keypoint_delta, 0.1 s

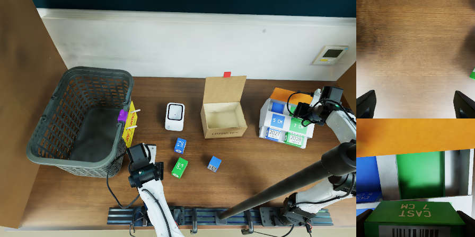R 603 774 528, 20 82 53, 94 0 -35, 78. L -84 836 285, -1 91 42, 100 0 3, 75. Camera 940, 3 84 54, 100 -4 0

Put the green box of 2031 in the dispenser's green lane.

R512509511496496500488497515 L500500500505500500496500500
